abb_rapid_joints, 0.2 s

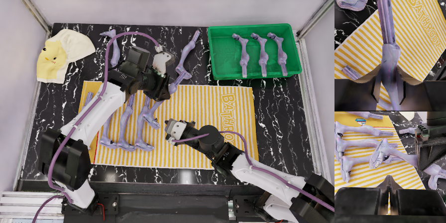R joints 50 87 37 35 -8 -23, 271 35 141, 51 82 -26, 84 -41 36, 0. L joints -24 109 87 -32 32 3, 382 44 131, 24 -69 -69, -66 -63 40, 27. Camera 63 40 911, 31 0 -95, 1 -100 1
T_ROB_R: MoveAbsJ [49.6,86.8,36.6,35.2,-8.1,-23.5], vmax, fine, tool0;
T_ROB_R: g_MoveTo 0.0;
T_ROB_L: MoveAbsJ [-24.1,109.4,86.6,-31.8,32.0,2.9], vmax, fine, tool0;
T_ROB_L: g_MoveTo 26.9;

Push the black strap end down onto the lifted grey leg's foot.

T_ROB_R: MoveAbsJ [50.2,87.3,37.7,38.1,-4.5,-23.2], vmax, fine, tool0;
T_ROB_L: g_MoveTo 0.0;
